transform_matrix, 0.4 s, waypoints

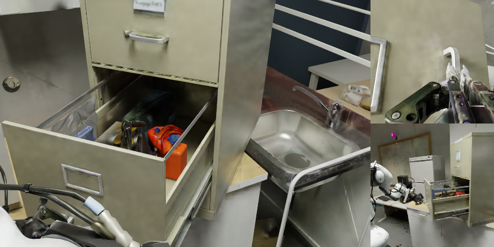R 464 -40 223, 10 -94 -33, -31 28 -91, 12. Camera -126 -9 807, 79 -36 -50, -40 -92 2
matrix: -0.944 -0.313 0.102 0.464 -0.195 0.283 -0.939 -0.040 0.265 -0.907 -0.328 0.223; gripper: 0.012

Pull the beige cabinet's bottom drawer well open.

matrix: -0.945 -0.304 0.116 0.462 -0.210 0.297 -0.932 -0.034 0.249 -0.905 -0.344 0.221; gripper: 0.043
